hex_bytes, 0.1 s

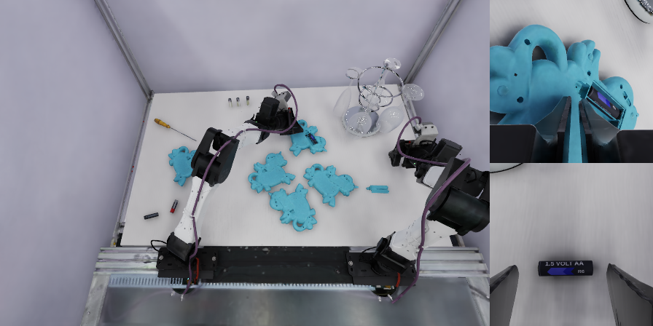R 515 883 518, -5 49 87, 100 0 5, 70. L 158 888 645, 78 44 43, 61 -66 -43, 7. Camera 934, -6 87 49, 100 6 0

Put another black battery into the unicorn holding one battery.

80080080080080080033C8008008007FF807809EA2
